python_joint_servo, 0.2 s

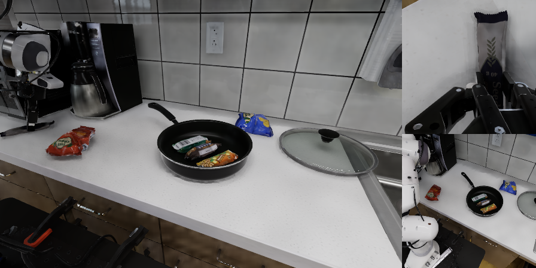R joints 27 40 20 -105 10 141 61, 414 494 17, -24 22 -95, 49 87 8, 27. Camera 15 -318 347, 83 30 -47, 34 -94 2
arm.servo_j([0.464, 0.695, 0.348, -1.826, 0.174, 2.452, 1.070])
arm.gripper.move(0.027)

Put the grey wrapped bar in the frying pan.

arm.servo_j([0.437, 0.599, 0.357, -1.844, 0.191, 2.370, 1.066])
arm.gripper.move(0.000)
